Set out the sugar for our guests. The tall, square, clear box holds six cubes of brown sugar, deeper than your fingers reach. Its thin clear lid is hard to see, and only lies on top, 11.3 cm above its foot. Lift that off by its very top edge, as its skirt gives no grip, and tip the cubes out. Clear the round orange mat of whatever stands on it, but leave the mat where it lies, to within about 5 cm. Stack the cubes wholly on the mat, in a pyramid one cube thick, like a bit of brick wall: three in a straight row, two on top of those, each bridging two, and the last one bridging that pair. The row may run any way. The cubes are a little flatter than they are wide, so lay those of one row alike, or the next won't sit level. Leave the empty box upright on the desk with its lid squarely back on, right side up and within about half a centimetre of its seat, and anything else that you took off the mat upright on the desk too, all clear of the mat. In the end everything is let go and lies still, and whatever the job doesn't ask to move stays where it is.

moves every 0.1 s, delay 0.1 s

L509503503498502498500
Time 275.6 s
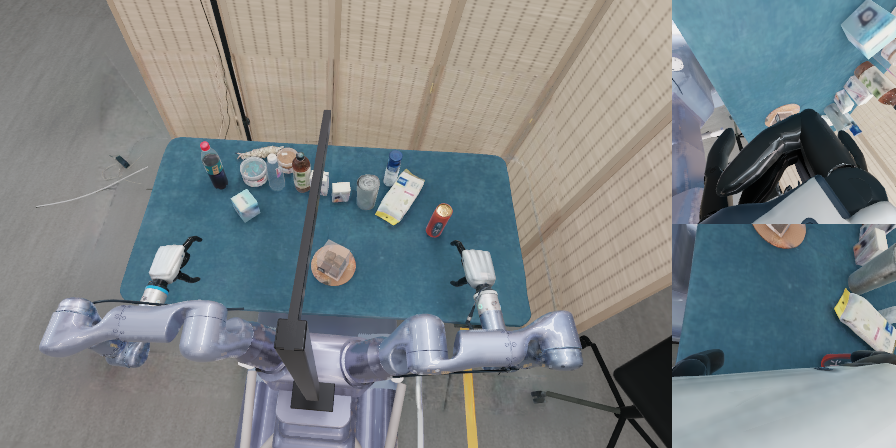C562 R591772361451580535500460592102e612697287 L402771361563571530503459591101e373698297

L517506507496504496500
L526509511495506494500
L530511513494507493500
L534512514493507493500
L523507509496505495500
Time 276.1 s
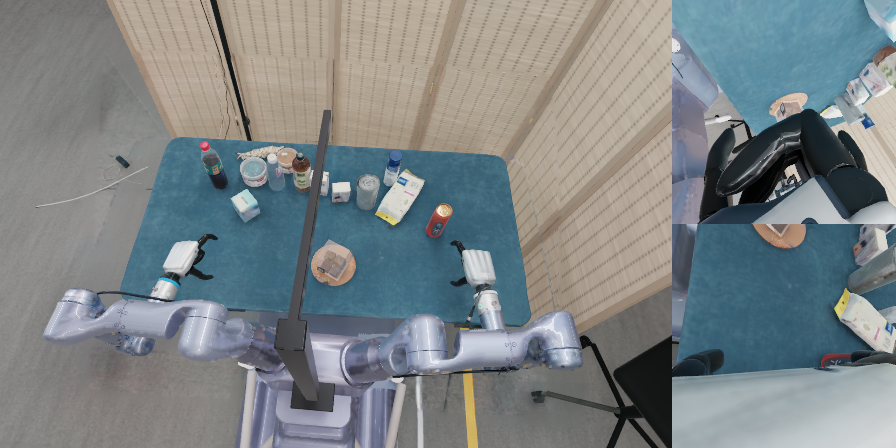C562 R591772361451580535500460592102e612697287 L413776364571568519507466594101e374698302

L523507509496505495500
L527510512494506494500
L534511514493507492500
L524507510496505495500
L525508510496506495500
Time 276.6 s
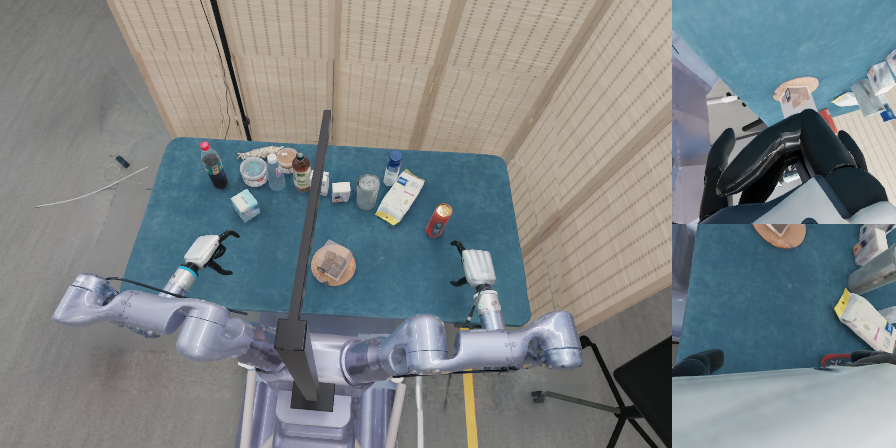C562 R591772361451580535500460592102e612697287 L426780369578562505514475596101e375700311

L529510512494506493500
L534512514494508493500
L524508510496505495500
L524508510496505495500
L528510512494506494500
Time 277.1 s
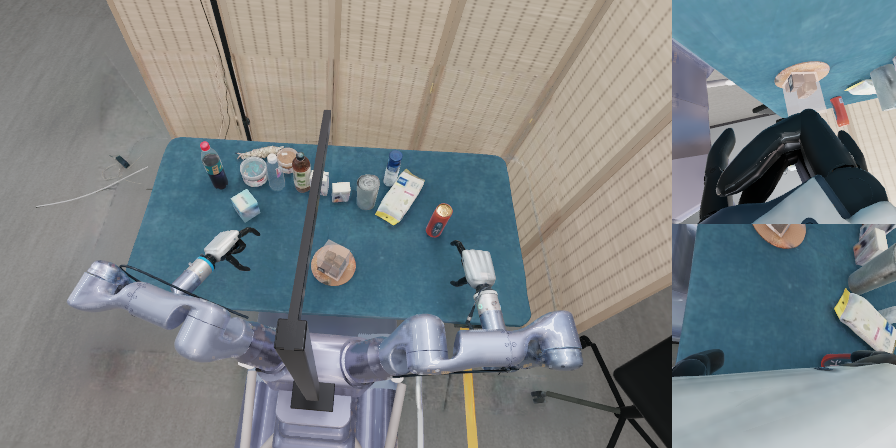C562 R591772361451580535500460592102e612697287 L439785374584554491521482596101e378704320

L534511514493508493500
L525508510496506495500
L525509510496506495500
L529511511494507494500
L535511513494508494500
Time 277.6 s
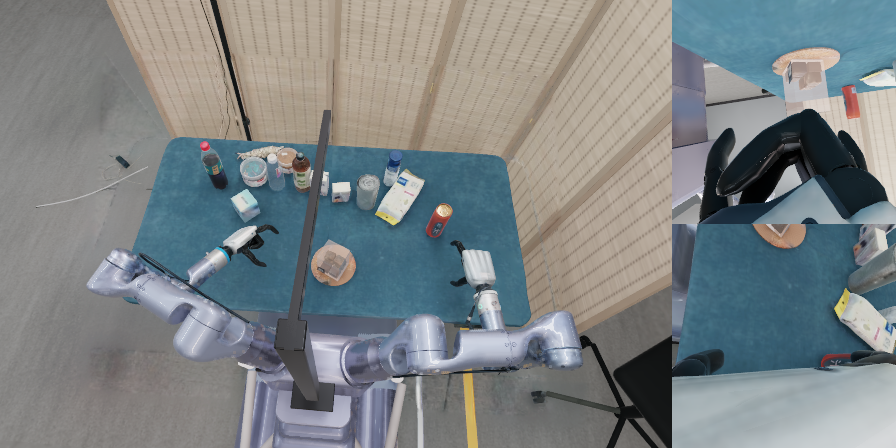C562 R591772361451580535500460592102e612697287 L453790379587543477530490595101e383709329

L526508509496506495500
L526508508496506495500
L529511510494507494500
L535512512494508493500
L526510508496506496500
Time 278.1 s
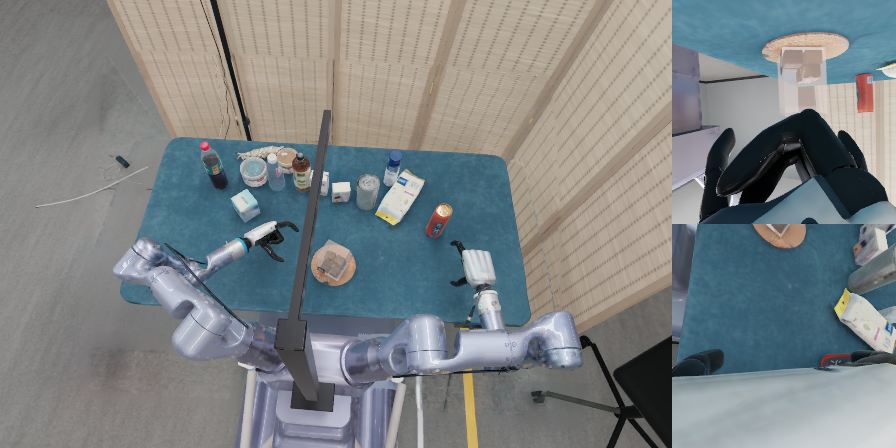C562 R591772361451580535500460592102e612697287 L467794385588530464539496592101e392716339

L525509505497506496500
L524510505496505496500
L526509504497505496500
L521508503497505497500
L517507503498504497500
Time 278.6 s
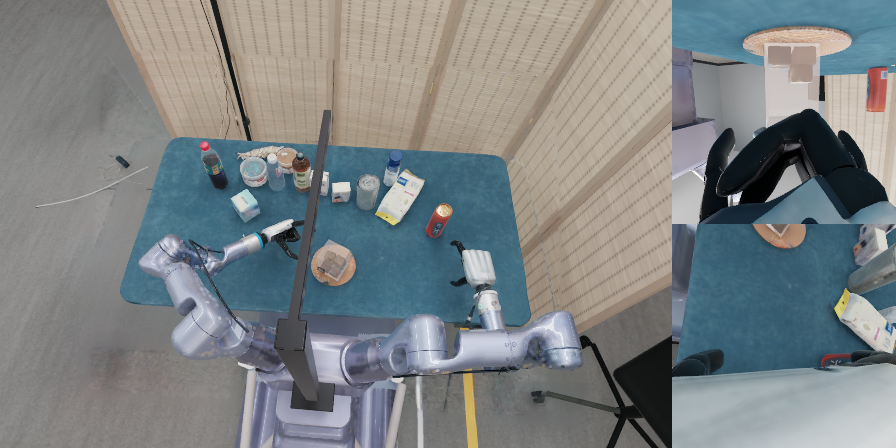C562 R591772361451580535500460592102e612697287 L479799388587521455546500589101e402723345

L512504501499503498500
L510504497
L508504497
L508504497
L507502499
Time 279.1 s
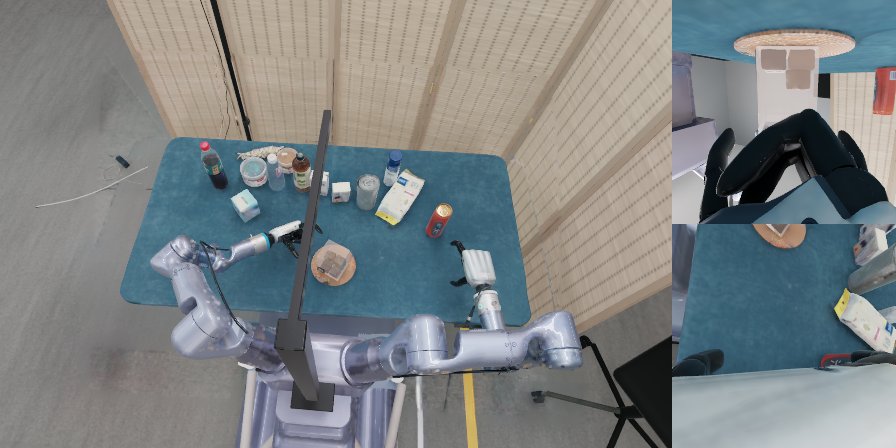C562 R591772361451580535500460592102e612697287 L483801387586518452549500587101e406727346

L507502498
L507502497
L507502497
L504501499
L502500500
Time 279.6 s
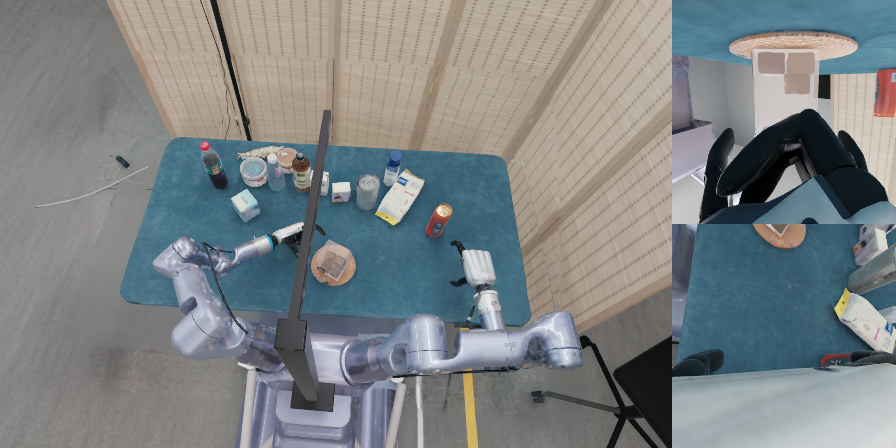C562 R591772361451580535500460592102e612697287 L486802387586518452549500587101e407728346

hold
hold
L505502498
L509503496
L515506492
L519508489
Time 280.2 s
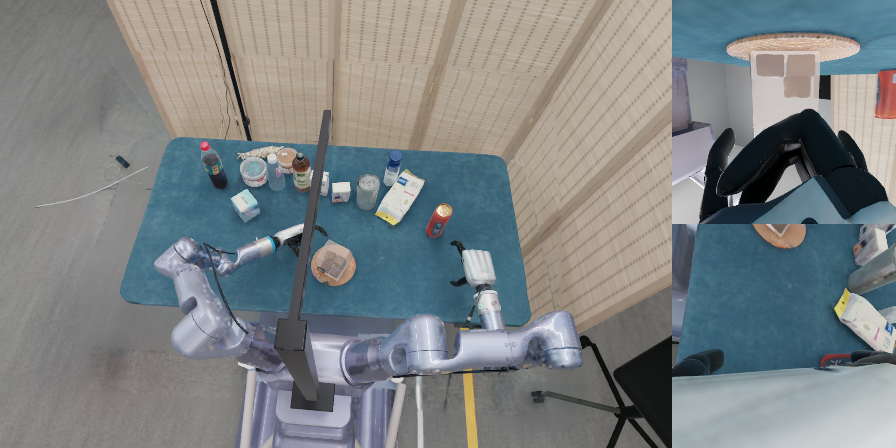C562 R591772361451580535500460592102e612697287 L488803386586519452549500587101e408729346

L519509489
L517509491
L512506494
L508504496
L503502499499500499460
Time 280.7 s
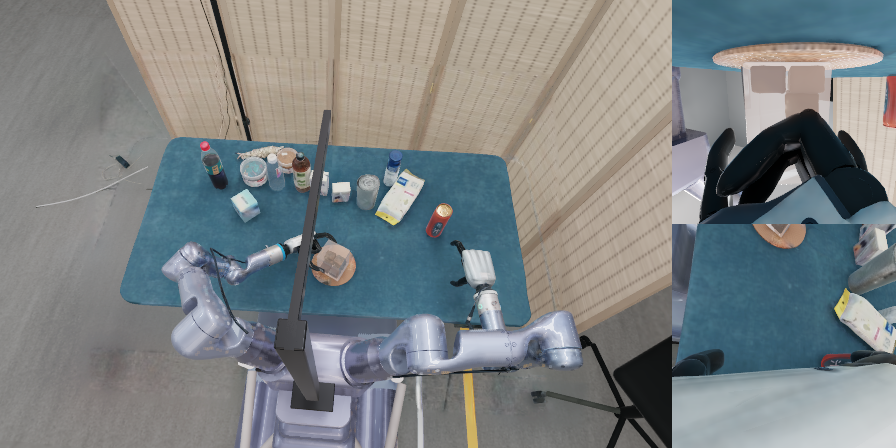C562 R591772361451580535500460592102e612697287 L495807381586518452549500587101e410734345

L501501499499500499460
L500500500500500500460
L500500499500500501460
L500500499500500500460
L500501500500500500460
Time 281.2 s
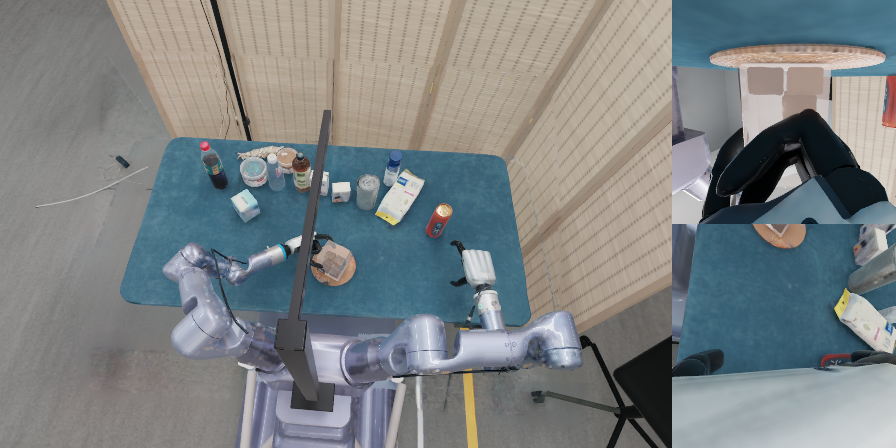C562 R591772361451580535500460592102e612697287 L496807381586517452549500587074e411734345

L500495500
L500490500
L500479501
L500470503
L500473504
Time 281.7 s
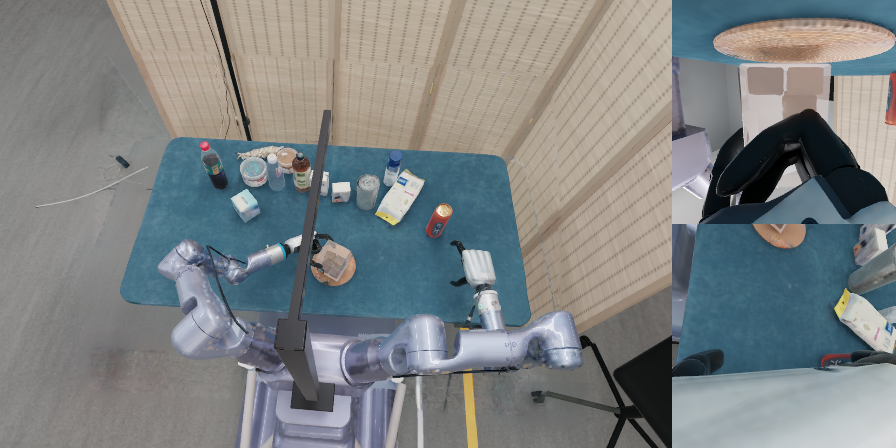C562 R591772361451580535500460592102e612697287 L496803380585518451550501587074e408730346

L499481504
L500490502
L500494502
L500497502
L501497501
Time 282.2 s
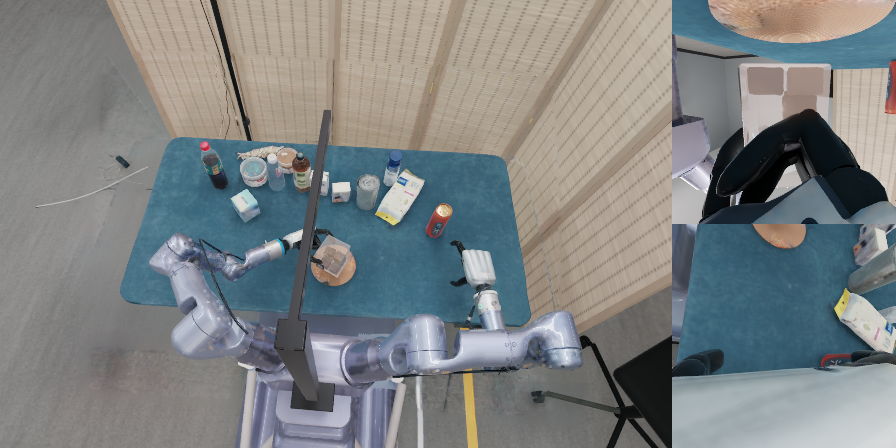C562 R591772361451580535500460592102e612697287 L496797380586518452549501587074e405725347

L501497501
L501497501
L501497501
L501498501
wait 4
R492500501500497499500 L493499501500497500490
R484499503500494498500 L486498501500494500490
R472498504500490497500 L476496502499489500490
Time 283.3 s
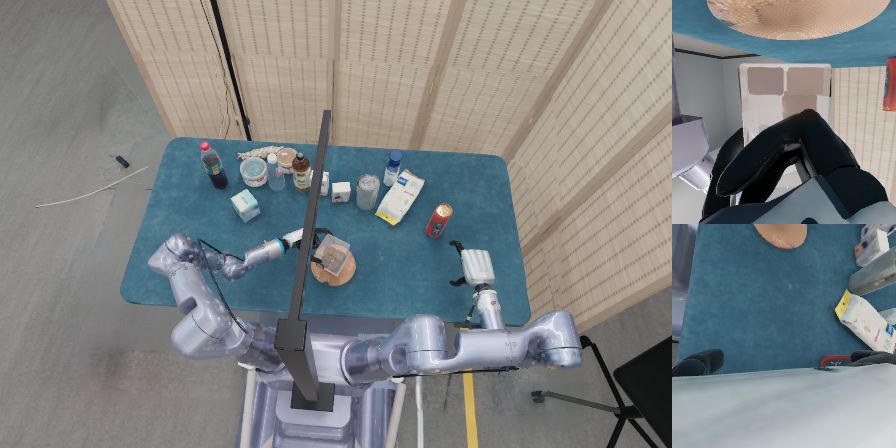C562 R589772362451580534497460591102e611696288 L495796381587518454547500588074e404725345

R466498505499488496500 L470495502499486500490
R466499505499489496500 L471495503499486499490
R467498505499489496500 L471495503499487499490
R464498505499488496500 L470494502500486499490
R464497506500487495500 L469495502500486500490
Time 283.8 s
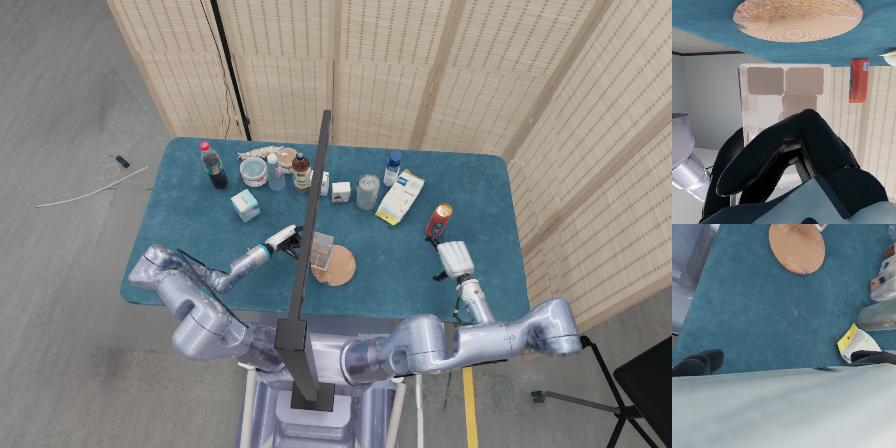C562 R573772365451584523477462590102e611694294 L481793383595518474527500596074e394724337

R464498506500487495500 L470495502499486500490
R464497506500487495500 L471495502499487500490
R464497506499488496500 L471495502499487499490
R464497506500488496500 L479496501500490499490
R464497506500487496500 L485497501500493500490
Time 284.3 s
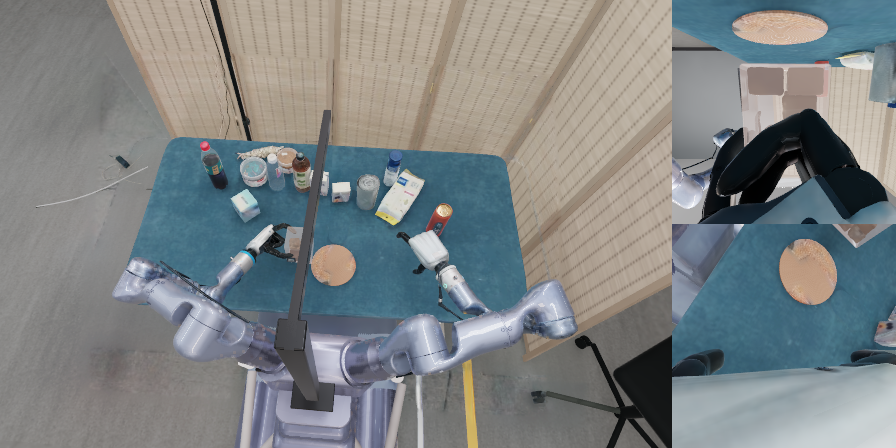C562 R556771369455588512455466582102e609691302 L467791385598518496504500600074e387724329

R465497506499488496500 L489498500500495500490
R465497506499488495500 L493499500
R464497506500488495500 L498500499
R465497506500488496500
R464498506499488496500
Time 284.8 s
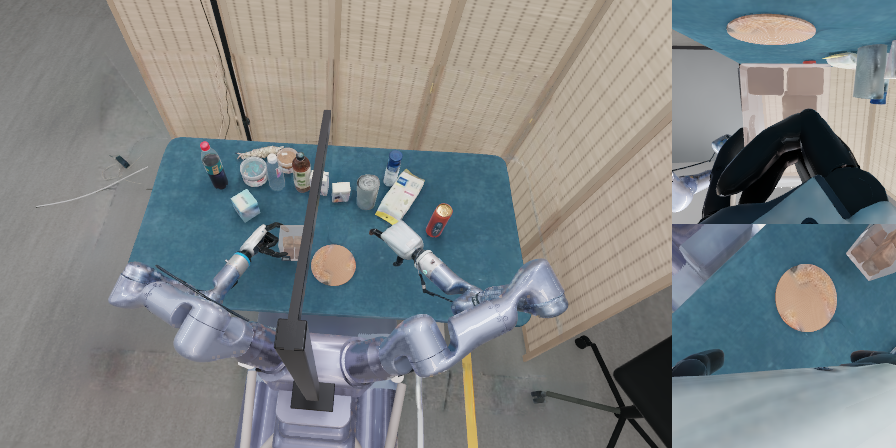C562 R538769372460592501436471571102e604688312 L463790385598518502498500600074e385724327

R464498506500487495500
R465497506500488496500
R464497506500488496500
R463497506500487495500
R464497506500487495500
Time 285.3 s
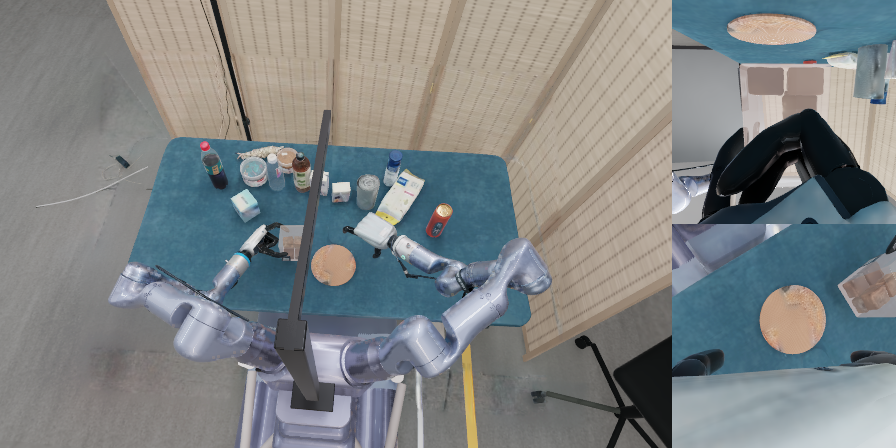C562 R520768376468595492420478556102e597685323 L463790385598518502498500600074e385724326

R465498506500488495500
R464498506500487495500
R464497505500487495500
R464497506501487495500
R464498506501487495500
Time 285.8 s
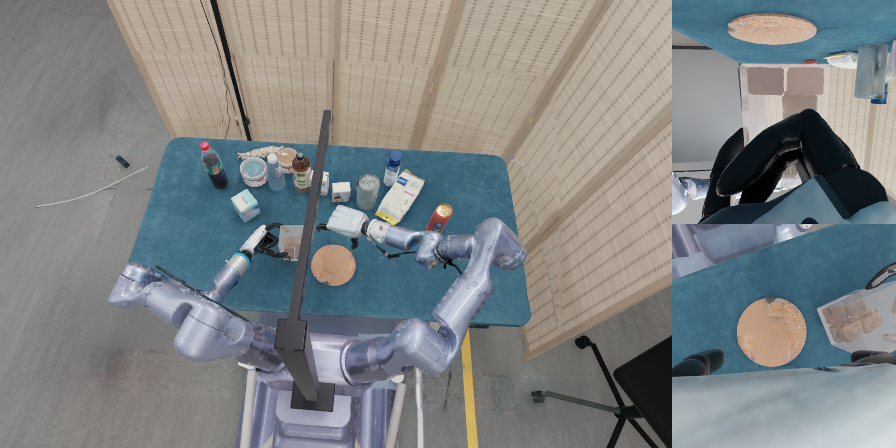C562 R502767380478596485409485538102e585682334 L463790385598518502498500600074e385724326

R466499505501487495500
R466499505501487494500
R465499505501486494500
R465499505502486495500
R469500504502488495500
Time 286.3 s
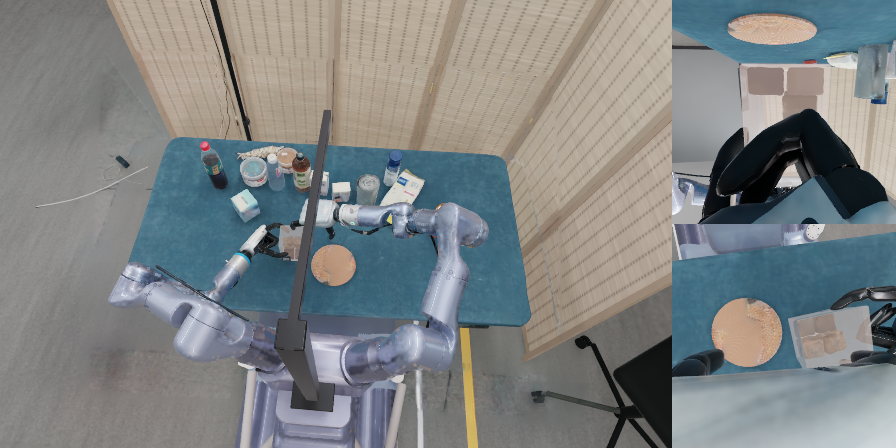C562 R485766383489597480402493517102e566679343 L463790385598518502498500600074e385724326

R474500503501490496500
R479500503501491497500
R484501502501493497500
R487501501500495498500
R490500501500496498500
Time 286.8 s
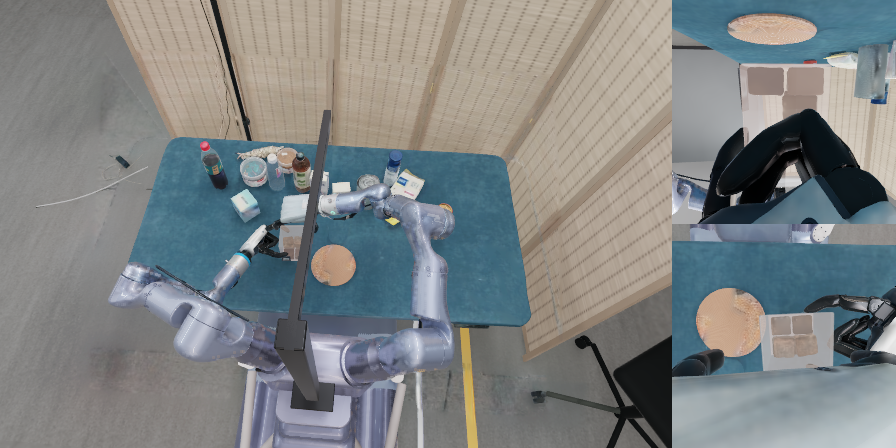C562 R473765385498598479400498503102e551681346 L463790385598518502498500600074e385724326

R494504500501497499500
R496506500
R498507499499499499500
R498505501
R498506500
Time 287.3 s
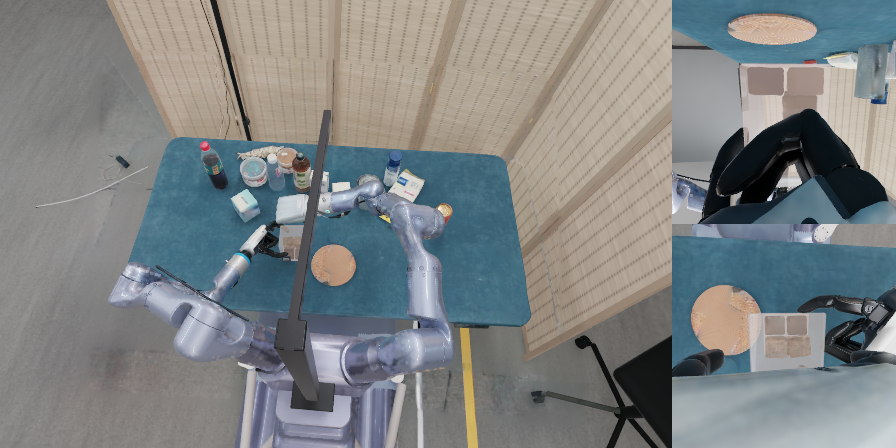C562 R470767386500598479400500500102e547683347 L463790385598518502498500600074e385724326

R497506500500499500500
R499504500
R500502500
hold
hold
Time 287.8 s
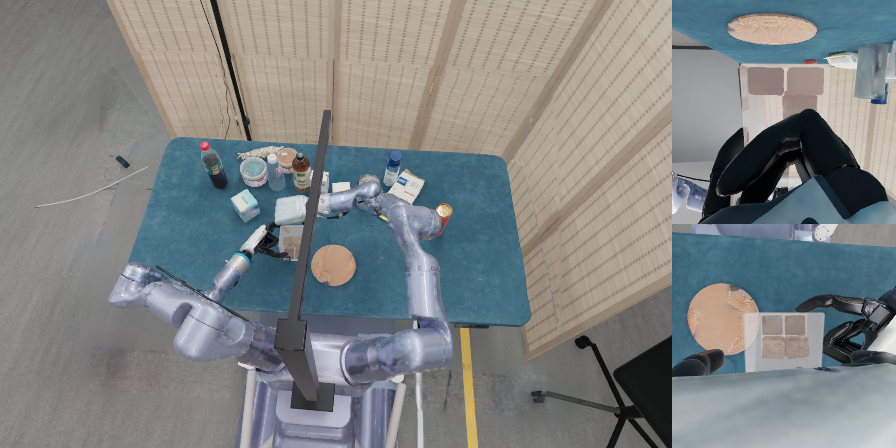C562 R469769386500598479400500499102e546685348 L463790385598518502498500600074e385724326

R501505500
R502509500
R502515500499499500500
R501518500
R501518499
R501515500
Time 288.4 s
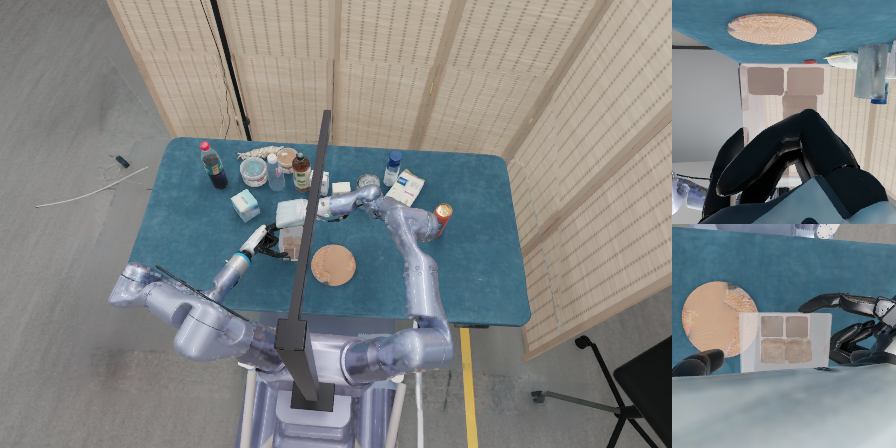C562 R470775386500598478400500498102e545690349 L463790385598518502498500600074e385724326

R501510501
R500507500
R500503500499500501495
R500501500499500501495
R500500500500500500492
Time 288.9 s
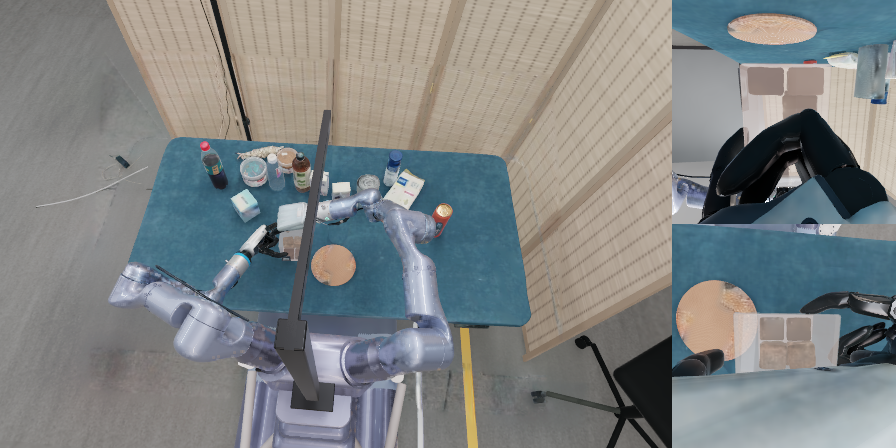C562 R470779386500597478400499497101e545693350 L463790385598518502498500600074e385724326

R500500500500500500492
R500500500500500500492
R500499500500500500492
R500500500500500500492
R500500500500500500492
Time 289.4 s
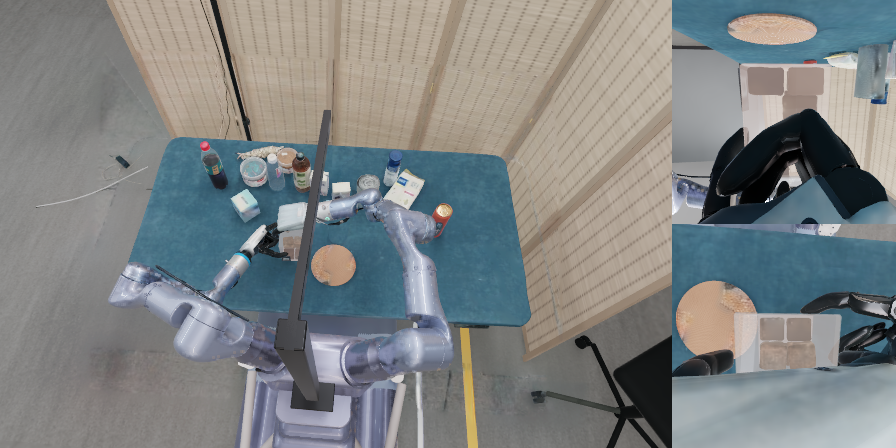C562 R470779386500597477400499498085e545693350 L463790385598518502498500600074e385724326

R500500500500500500492
R500500500500500500492
R500500500500500500495
R500500500500500500495
R500498500500500500506
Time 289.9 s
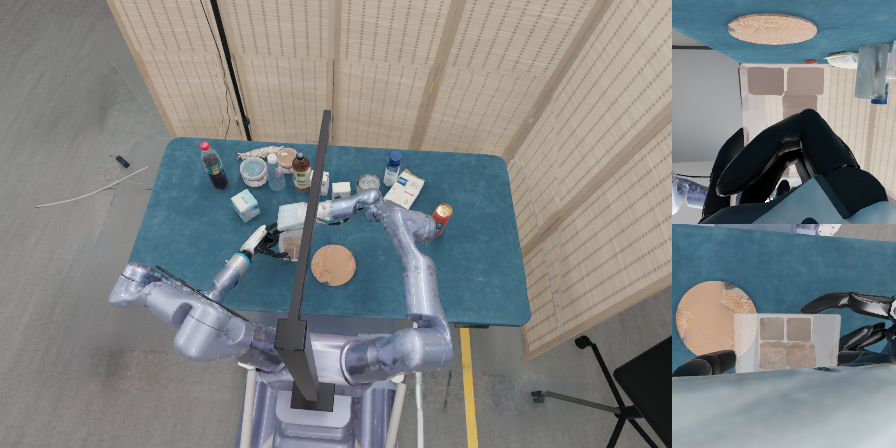C562 R470779386500597477400499498082e545693350 L463790385598518502498500600074e385724326

R500497500
R500493500
R500489500
R500482501
R500477500
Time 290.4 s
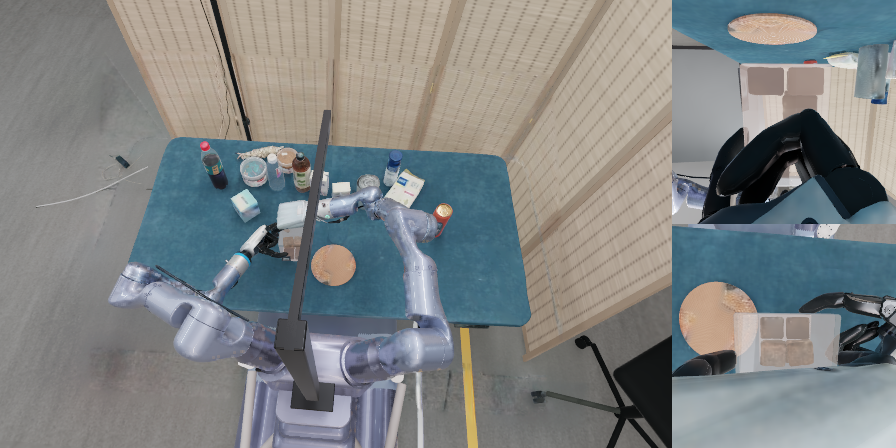C562 R470775386499597477400499498082e546691349 L463790385598518502498500600074e385724326

R500480500
R500487500
R501495499
R501498499
hold
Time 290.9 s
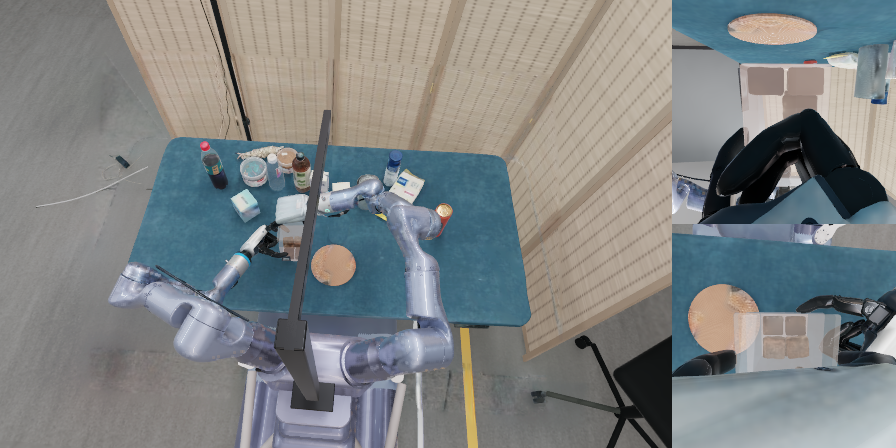C562 R470768386499597477400499498082e546685348 L463790385598518502498500600074e385724326

hold
hold
R506496500 L498500501500500503490
R511491500 L496501502500500506490
R520484500 L492500504500501510490
R528480500 L490500506500501514490
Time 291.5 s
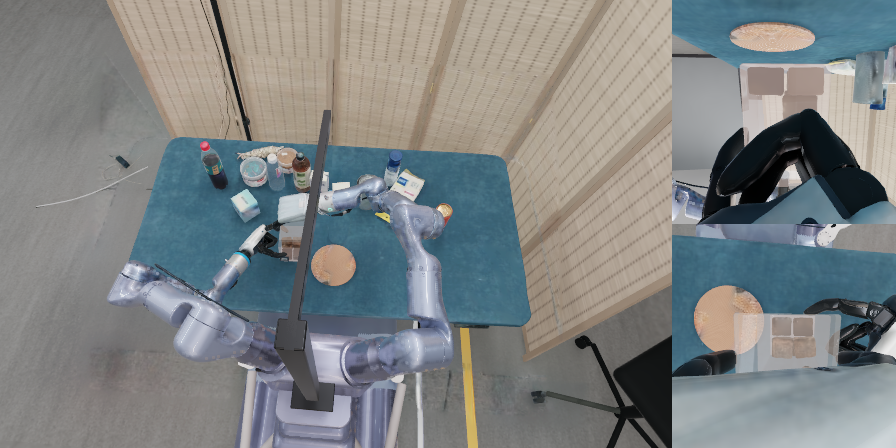C562 R473765386500597477400499497082e548683347 L462791385597524502498500600074e385722327

R523484501 L492499505500500511490
R516489500 L491499505499500512490
R514491498 L488501506500501516490
R510494500 L486500508500501518490
R504499500 L486502507500501519490
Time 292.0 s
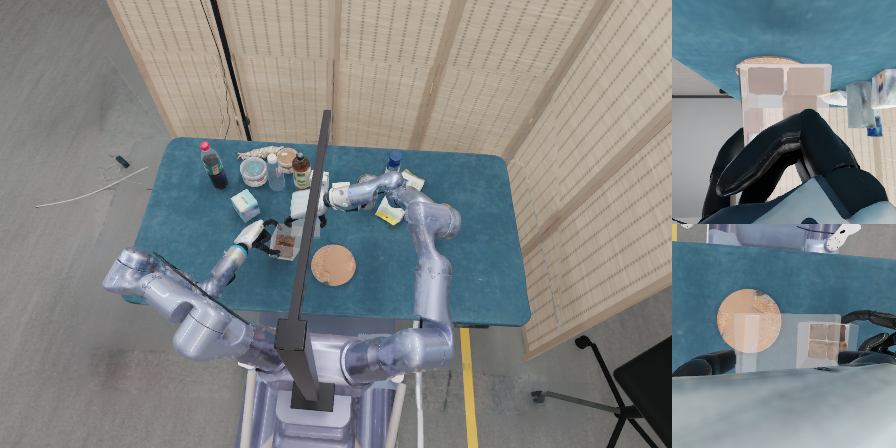C562 R482758385500598478400499497082e553677344 L456792388587549500500499600074e386714333

L487502507500501519490
L487502507499500518490
L487501507499500518490
L487502508500501518490
L487503508500501519490
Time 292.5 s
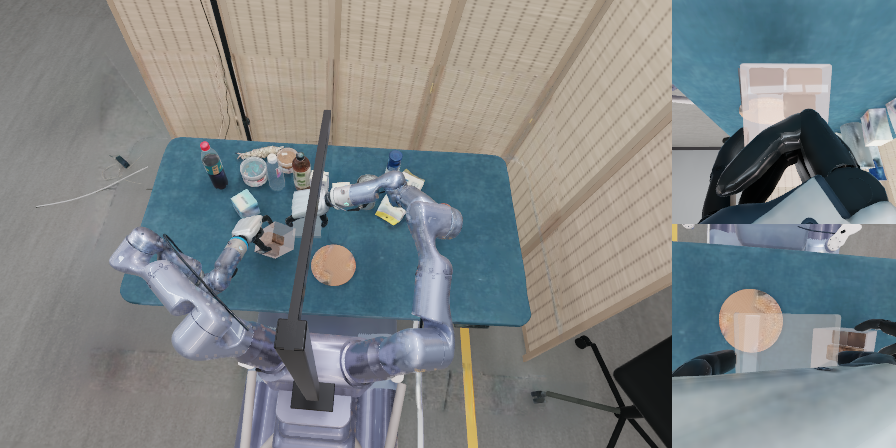C562 R482758385500597478400499497082e554676344 L449794391565576499503499600074e393706342

L487503507500501519490
L489504506500501518490
L489505505500501518490
L488505506500501519490
L488505507500501519490
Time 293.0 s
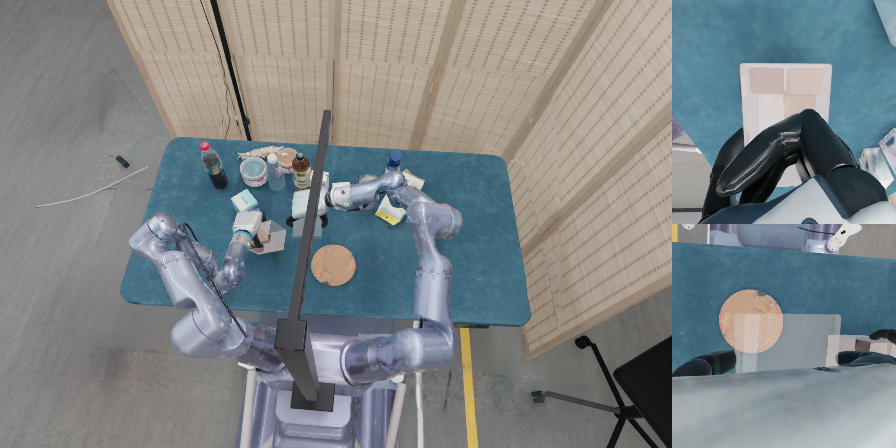C562 R482758385500597477400499498082e554676344 L442796395535594500505498600074e403704350

L488506507500501519490
L488507506500501519490
L490506506500501518490
L491506506500501518490
L495505505500501519490
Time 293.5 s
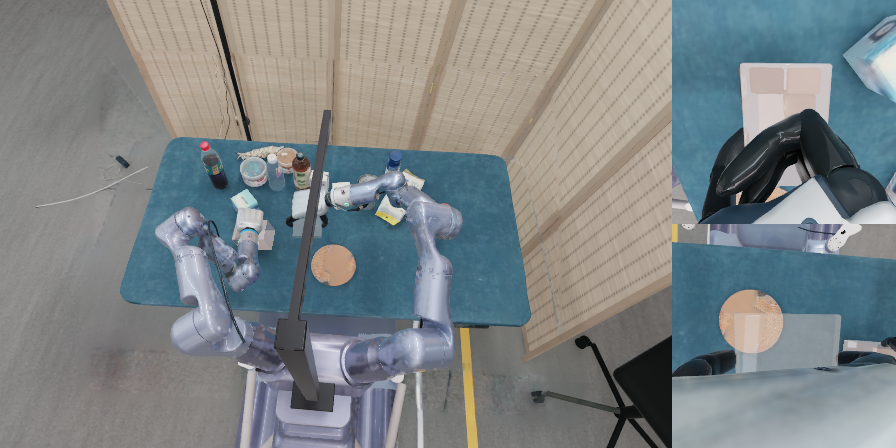C562 R482758385500597477400499498082e554676344 L435799399501600501507499600074e416708356

L498504503500501519490
L505502501500501519490
L509501500500500519490
L512500500500500517490
L511500499500500515490
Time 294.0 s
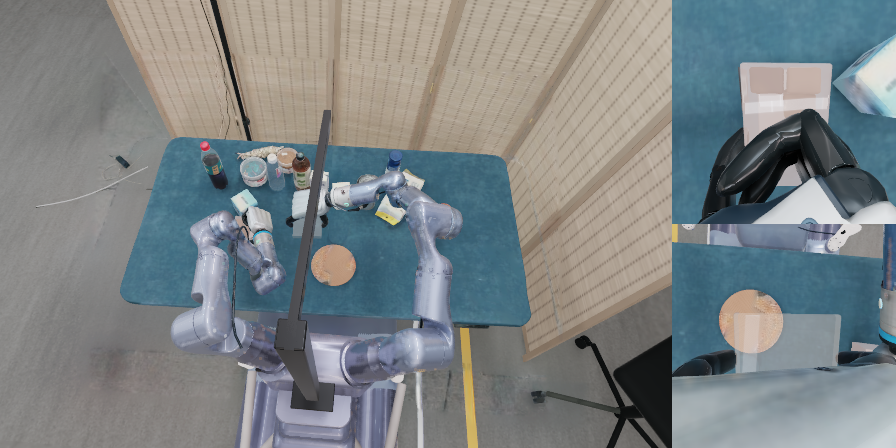C562 R482758385500597477400499498082e554676344 L435800400467594502508501600074e432716358

L507498499501500513490
L506498499501500512490
L502497499500500511490
L501496499500500510490
L496495500500500511490
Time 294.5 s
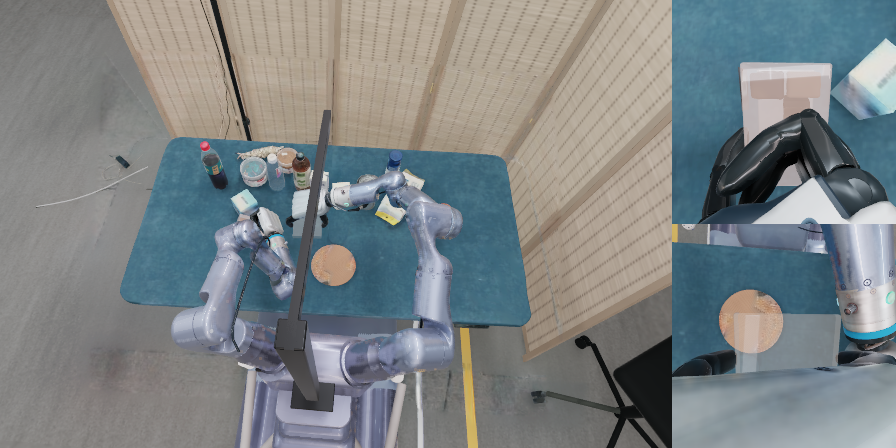C562 R482758385500597477400499498082e554676344 L437798400446584503508501600074e444722357

L494495501501500510490
L495497500500500506490
L496497500500501504490
L495497500500501504490
L494497500500500504490
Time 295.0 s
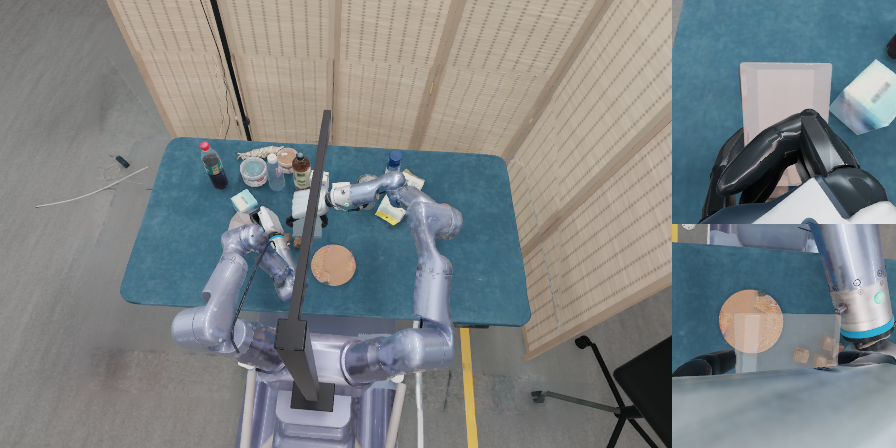C562 R482758385500597477400499498082e554676344 L434796400436577504508501600074e448724355

L494498500500500504490
L495499500
L496499500500500503490
L495498500500500503490
L496499499
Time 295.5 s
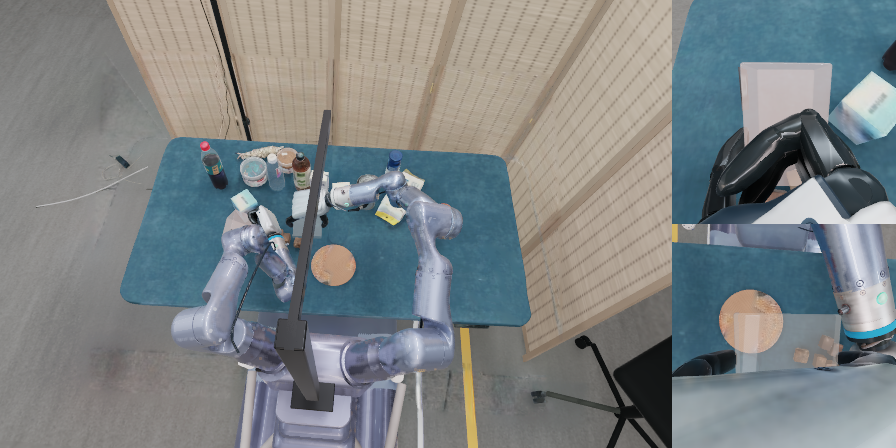C562 R482758385500597477400499498082e554676344 L432795400432573505508501600074e448724355

L498500499
hold
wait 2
L497499500499500497490
L494496500499500494490
L490490502500500487490
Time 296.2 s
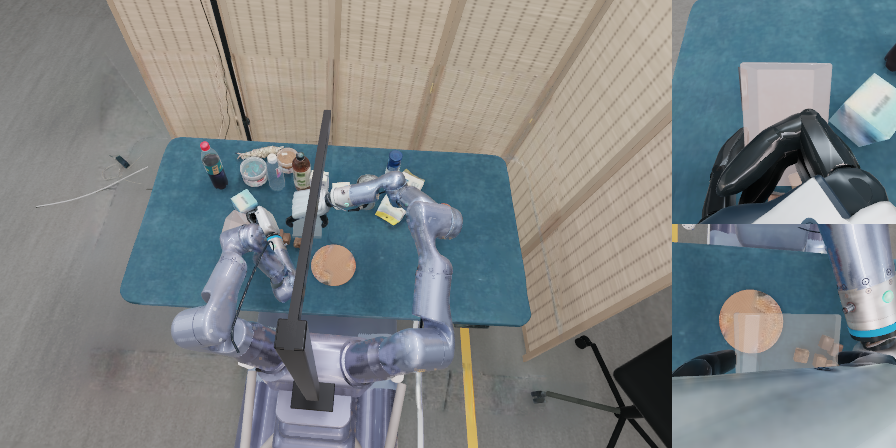C562 R483758385500597477400499498082e554676344 L431795400434575504508502600074e445722356

L488486502500500482490
L487483502501499481490
L490484502501499481490
L495486500500499480490
L498486500500499480490
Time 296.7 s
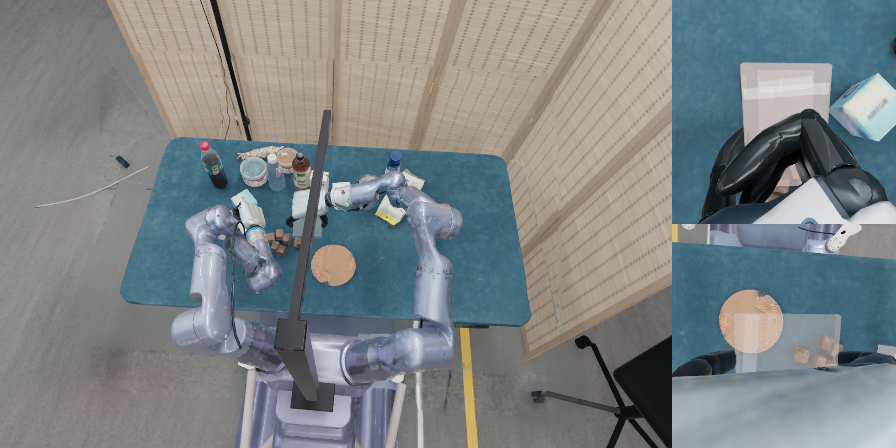C562 R483758385500597477400499498082e554676344 L427789399461592503508501600074e428708359

L502486499500499480490
L504487498501499480490
L508488497501499480490
L511489497500499480490
L515490497501500480490
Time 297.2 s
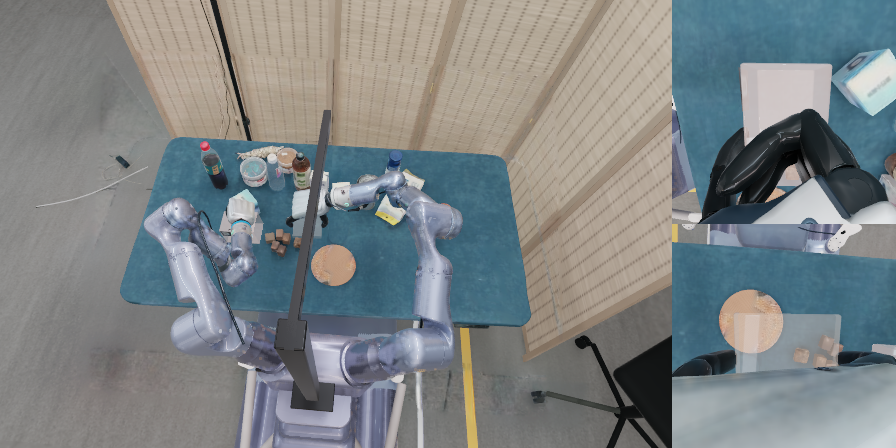C562 R483758385500597477400499498082e554676344 L429784397496600501506500600074e411695354

L516490496501500480490
L516492495500499480490
L516493496500499481490
L516496495501499481490
L517498494501500480490
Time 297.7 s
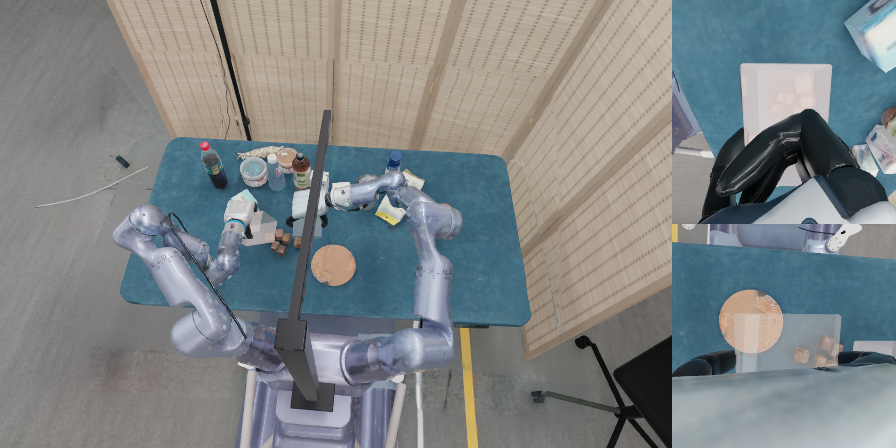C562 R483758385500597477400499498082e554676344 L438780395532595500504498600074e399690345

L516500494500500480490
L516501495500500480490
L516503496501499481490
L516505495501499481490
R494504500 L519507493500500480490
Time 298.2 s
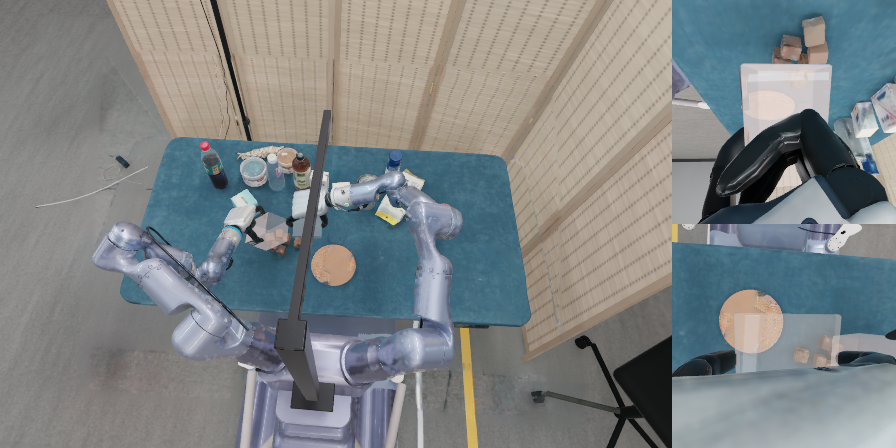C562 R483758385500597477400499498082e553677344 L446780392564577501501498600074e388695336

R487507500 L518508494500500480490
R476512501 L517509494500500481490
R470513502 L514509494500500484490
R473513500 L512507495501500488490
R482512501 L514508496501500486490
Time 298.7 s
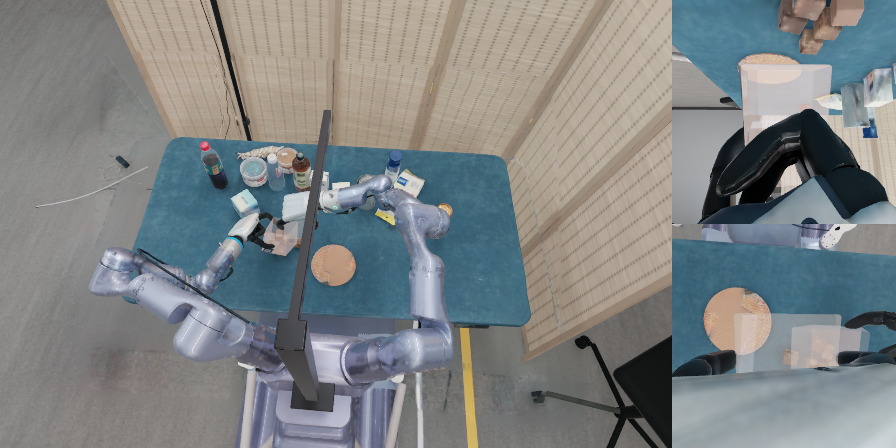C562 R474764386500597477400500498082e549681346 L454784388585553501499499600074e382708327

R489511501 L515509495500500484490
R494508501 L511509495500500489490
R497502501 L510506496501500491490
R498499502 L510504498501500490490
R499498502 L509506497500500492490
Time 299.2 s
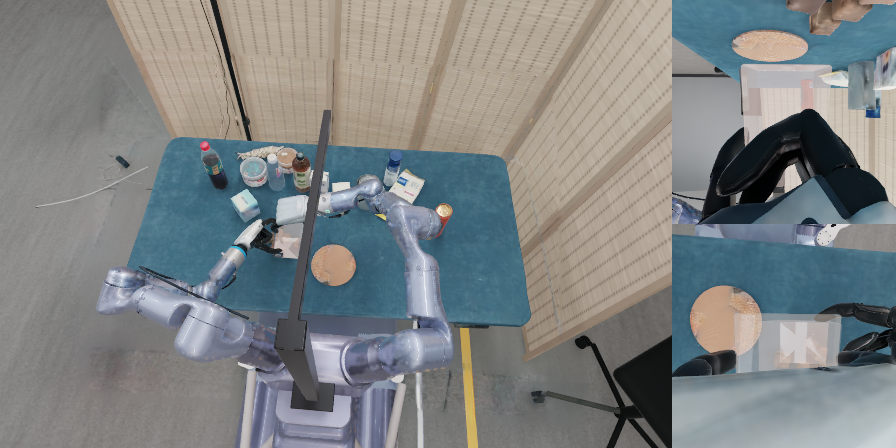C562 R470769386500597477400500497082e546685348 L459788386595533502498500600074e381719321

R499498501 L507505498500500494490
R499498500 L506503498500500494490
R499499500 L504502499500501496490
R499499501 L504503499500501497490
L505504499501500496490
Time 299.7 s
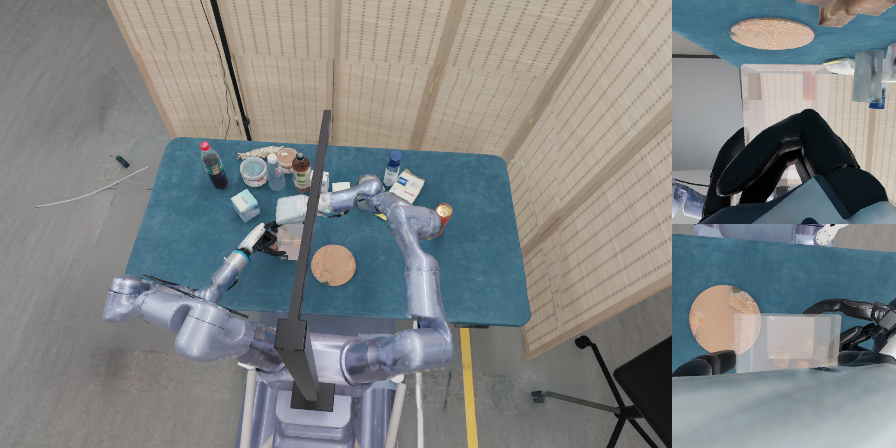C562 R470768386500597477400499497082e546685348 L462789385597523502498500600074e382724319

L506504498500500495490
L504502498500500497490
hold
hold
hold
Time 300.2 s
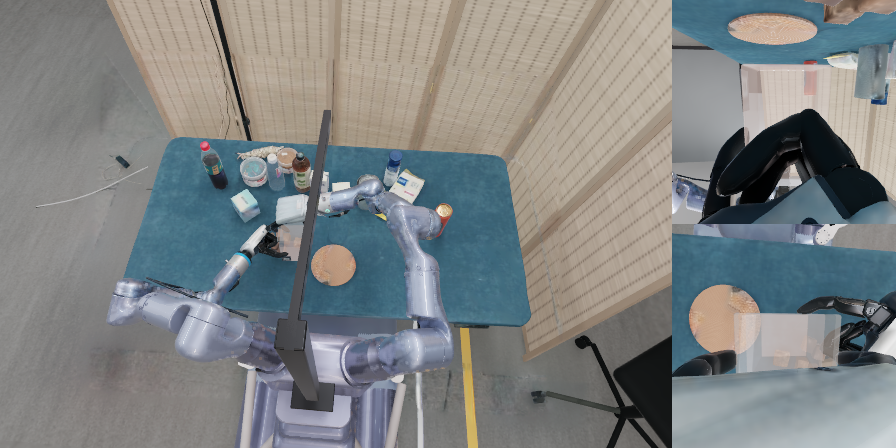C562 R470768386500597477400499498082e546686348 L463790385598518502498500600074e383727318

hold
R500506500
R500511500
R501515500
R501514500
R501512500
R501510500
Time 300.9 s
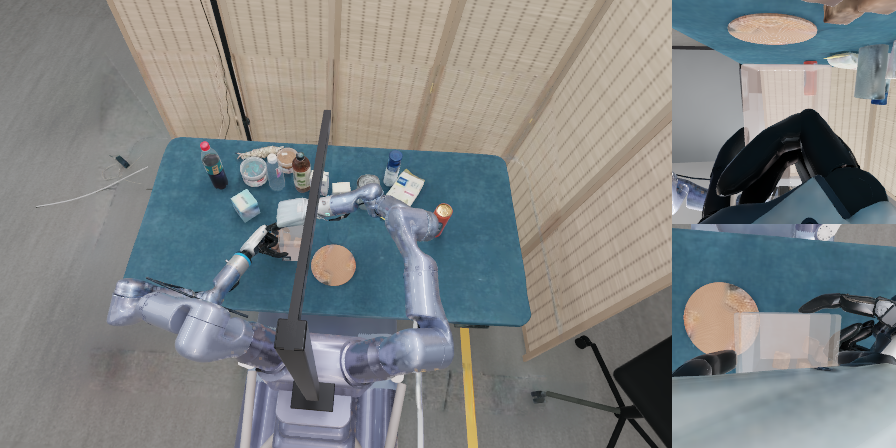C562 R470774386500597477400499497082e545689349 L463790385598518502498500600074e383727318

R500506500
R500505499
R500506500
R501508500
R500505500
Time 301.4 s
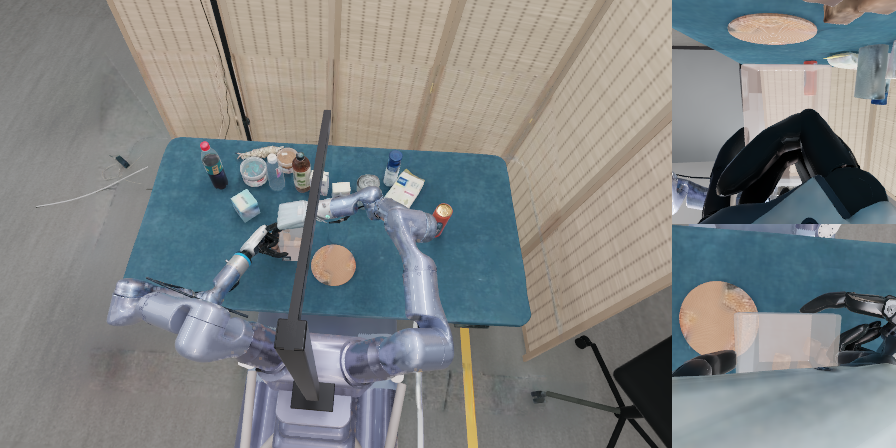C562 R470777386500597477400499497082e545692349 L463790385598518502498500600074e383727318

R500503500
R500504500
R500503500
hold
hold
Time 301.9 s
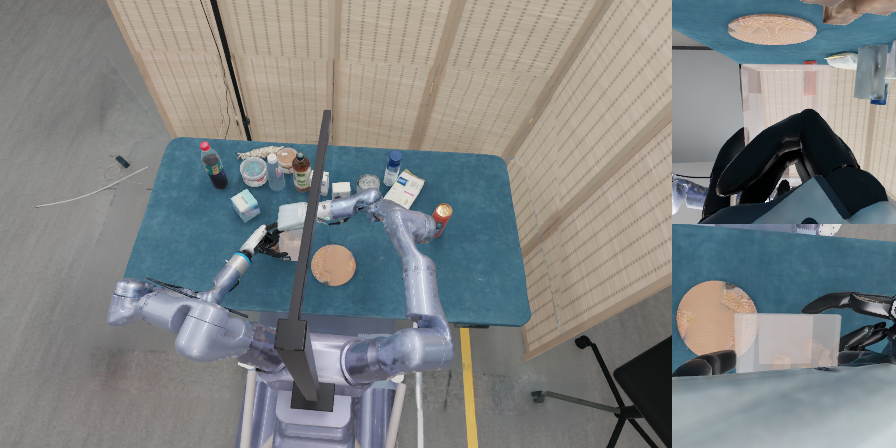C562 R470779386500597477400499497082e545693350 L463790385598518502498500600074e383727318

hold
R500500500500500500523
R500500500500500500523
R500500500500500500513
R500500500500499500505
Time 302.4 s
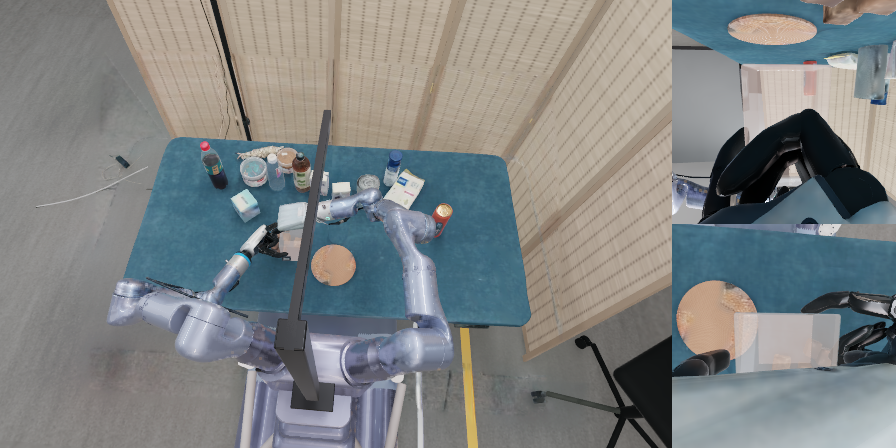C562 R470779386500597477400499498094e545693350 L463790385598518502498500600074e383727318

hold
R501501499
R502502499
R502493500
R501484501
